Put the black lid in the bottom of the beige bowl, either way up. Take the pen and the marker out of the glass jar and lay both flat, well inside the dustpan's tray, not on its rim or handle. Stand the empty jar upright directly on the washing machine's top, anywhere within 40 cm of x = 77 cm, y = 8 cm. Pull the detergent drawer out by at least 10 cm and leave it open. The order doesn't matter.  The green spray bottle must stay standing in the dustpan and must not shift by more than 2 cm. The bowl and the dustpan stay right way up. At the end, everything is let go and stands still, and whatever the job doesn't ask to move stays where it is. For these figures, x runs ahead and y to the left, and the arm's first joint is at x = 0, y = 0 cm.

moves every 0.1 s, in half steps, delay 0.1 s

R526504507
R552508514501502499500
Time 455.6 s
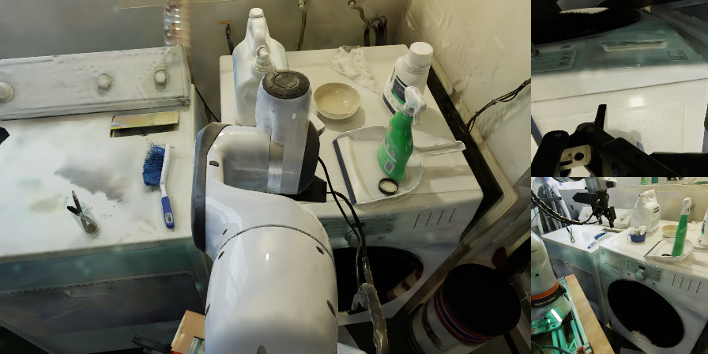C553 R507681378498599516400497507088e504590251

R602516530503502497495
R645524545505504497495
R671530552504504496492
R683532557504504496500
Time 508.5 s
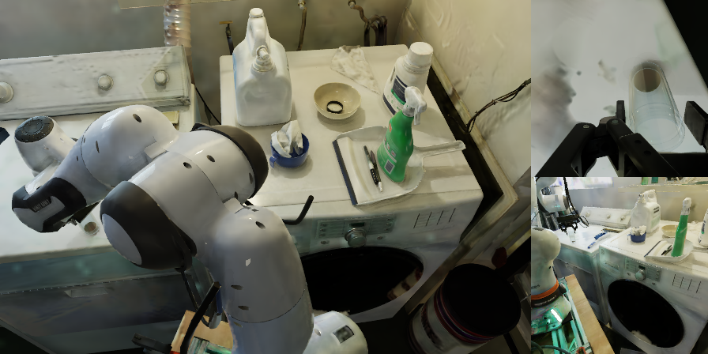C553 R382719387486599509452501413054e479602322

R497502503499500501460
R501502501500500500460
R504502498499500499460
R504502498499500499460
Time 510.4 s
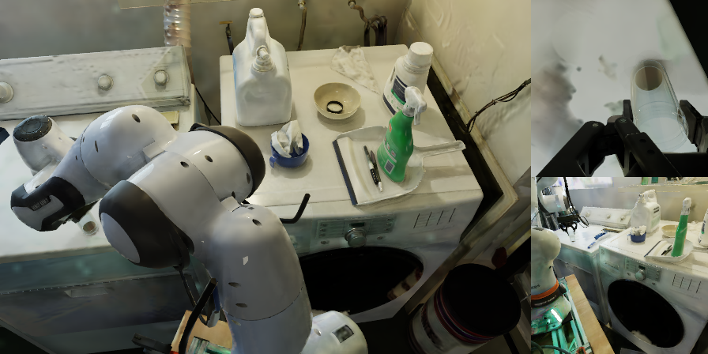C553 R382719388487599508451501413047e479602322

R504358501502502504490
R542336510503514505490
R580332515504526504490
R630370523504540504490
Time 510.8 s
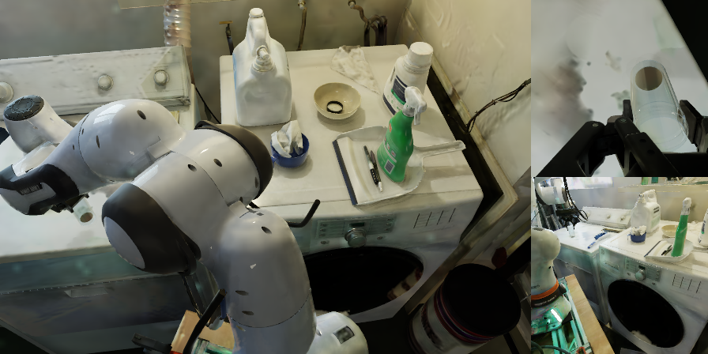C553 R384706390487599508447500415047e482599319

R666410525504550504490
R688444524506558503490
R697460523506562503490
R694462521506564503490
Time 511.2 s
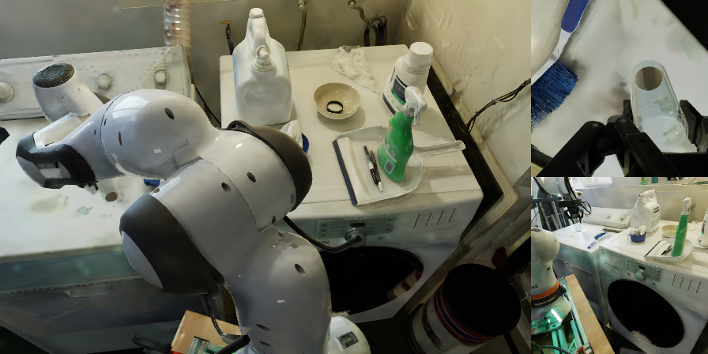C553 R406695396490599510428500430047e492591309

R687458522507564504490
R681456523509564505490
R678454523510564507490
R678456523510564507490
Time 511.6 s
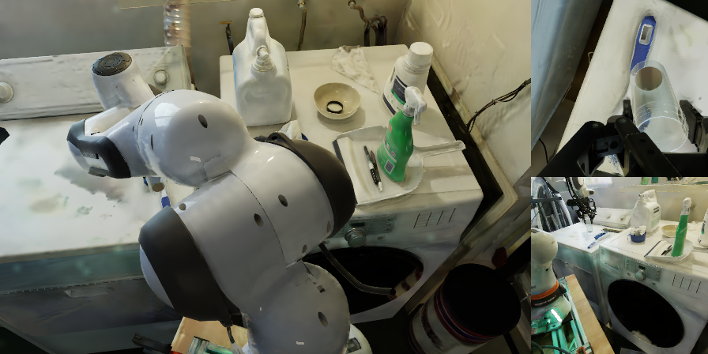C553 R436693402496599512410501456047e500587301

R677456524512564505490
R676458526510564504490
R674458527510564504490
R673462529509562502490
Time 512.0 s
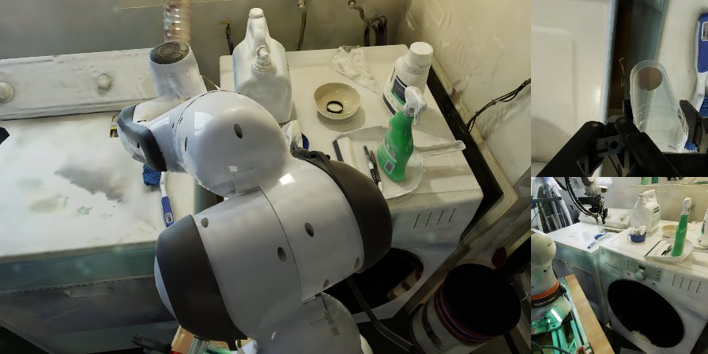C553 R467689409500599514400501491047e505585294

R673466529507562501490
R640492524508550500490
R610520518507540498490
R559536510508524497490
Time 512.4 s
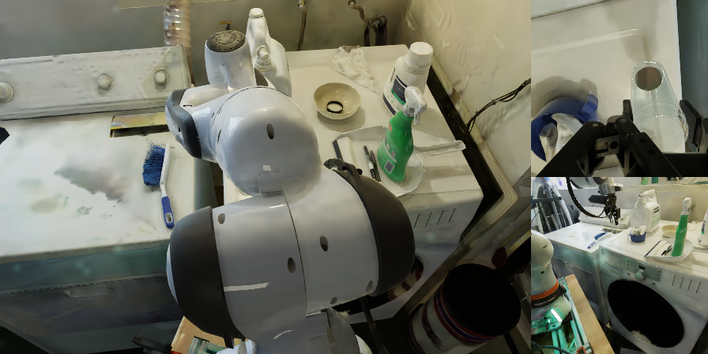C553 R491689412503599513402500519047e508584293

R523546510510512498490
R502538513510506498490
R496526513511502499490
R497510516511502499490
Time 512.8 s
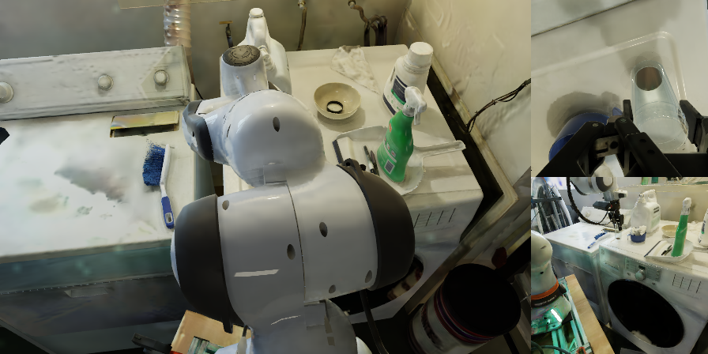C553 R495697412504599512403501524047e508585295

R497498516511502499490
R496494513510500498490
R498494511510500498490
R498494511510500498490
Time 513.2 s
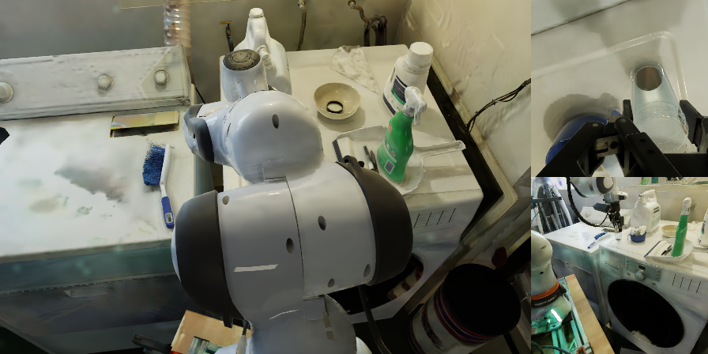C553 R495698412504599512403501524047e508585296

R498494511510500498490
R498494511510500498490
R498494509507500498490
R496494504
R496494502
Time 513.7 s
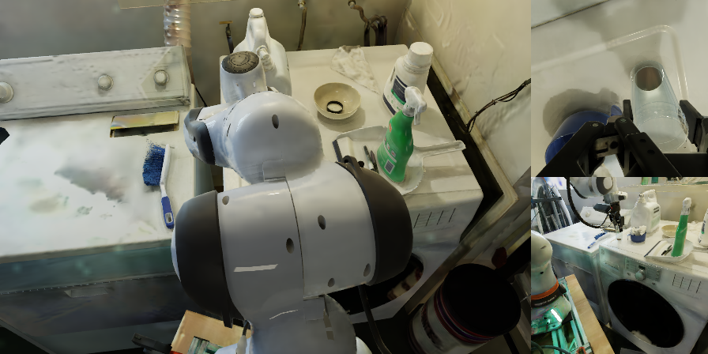C553 R495698414505599515403501524047e508585296

R497494500
R500494500
R501494499
R501494499
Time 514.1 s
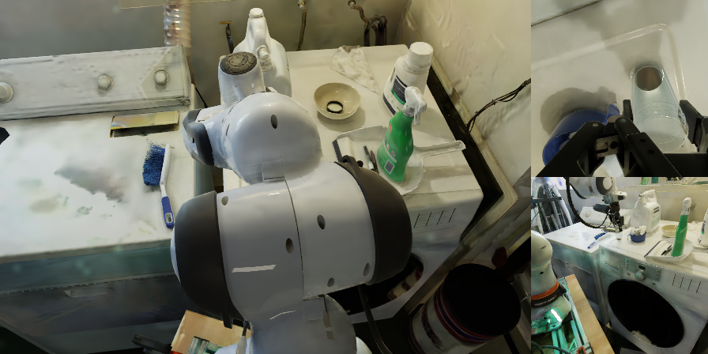C553 R494698414505599516403501524047e508585296

R501494499
R501494499
R501496499
R503498497
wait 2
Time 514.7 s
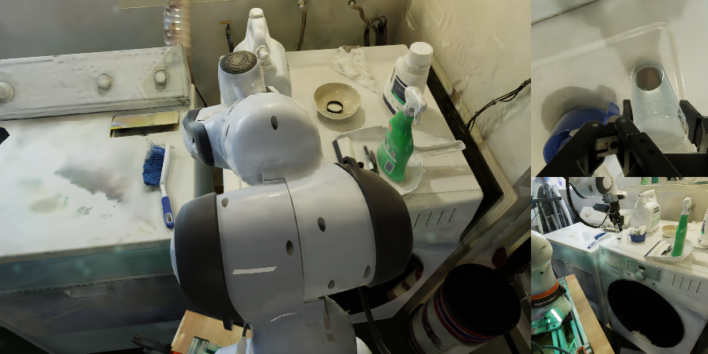C553 R494698414505599516403501524047e508585296

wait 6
R500504500
R500508500
R500508500
R500506500
R500504503501500501527
R499504504501500501527
R499502504501500501527
